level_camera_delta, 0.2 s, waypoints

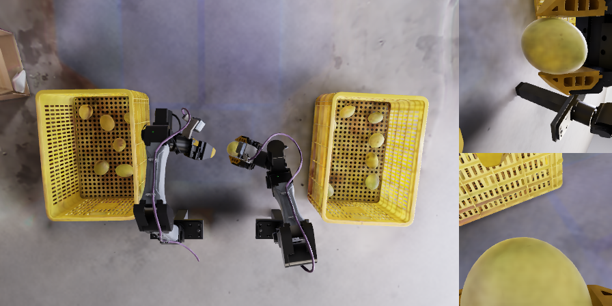R 20 1231 -159, -86 43 27, 35 13 93, 54. L -83 1177 -151, 79 57 -22, 56 -82 -12, 81. Camera 1500, 0 99 -14, 100 0 0

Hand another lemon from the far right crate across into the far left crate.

R485479507513493505494 L515496510501500495499
